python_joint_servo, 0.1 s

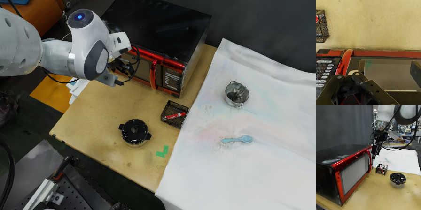R joints 19 20 0 -126 -7 160 9, 585 194 263, 24 2 -97, -25 97 -4, 72. Camera 297 -242 955, 35 29 -89, 64 -77 0
arm.servo_j([0.336, 0.357, -0.008, -2.201, -0.119, 2.797, 0.161])
arm.gripper.move(0.072)

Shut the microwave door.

arm.servo_j([0.335, 0.319, -0.009, -2.246, -0.120, 2.804, 0.160])
arm.gripper.move(0.089)
